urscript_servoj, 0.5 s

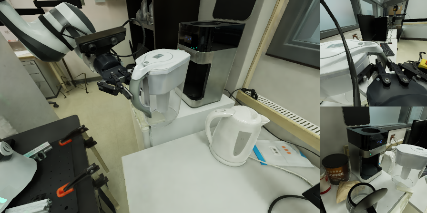R joints 21 1 6 -152 -71 100 -21, 395 -62 217, 22 -93 -30, -97 -21 -8, 26. Camera 294 -375 414, 41 68 -61, 85 -53 -2
servoj([0.3711, 0.0142, 0.0971, -2.6482, -1.2363, 1.7450, -0.3611])
rq_move(180)

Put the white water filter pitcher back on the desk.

servoj([0.2685, -0.1254, -0.0040, -2.7830, -1.4675, 1.8272, -0.3076])
rq_move(255)
